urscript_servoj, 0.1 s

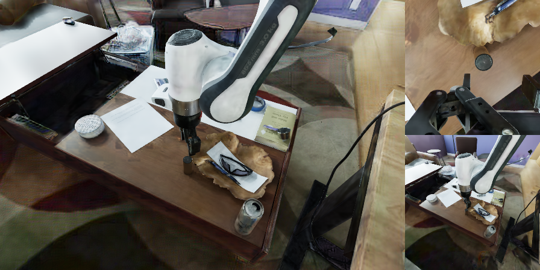R joints 7 62 11 -95 -23 156 -26, 591 199 168, -1 1 -100, -85 52 1, 65. Camera 327 507 696, 37 -53 -76, -80 -60 3
servoj([0.1146, 1.0846, 0.1896, -1.6627, -0.4096, 2.7266, -0.4621])
rq_move(66)

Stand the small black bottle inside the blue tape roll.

servoj([0.1181, 1.1148, 0.1856, -1.6153, -0.4231, 2.7032, -0.4580])
rq_move(64)
